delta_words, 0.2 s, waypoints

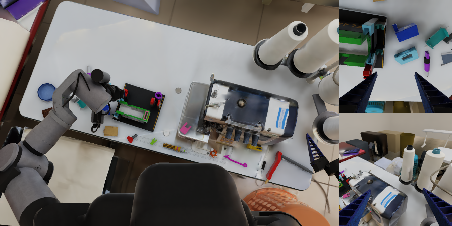R 416 770 98, -36 27 89, 93 -2 38, 103. L -229 1060 276, -1 98 19, -99 -5 16, 77. Camera 1159, 0 98 18, 100 0 0

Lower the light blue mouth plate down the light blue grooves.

L left 13 down 17 away 1 tipaway 2 ccw 10 open 1
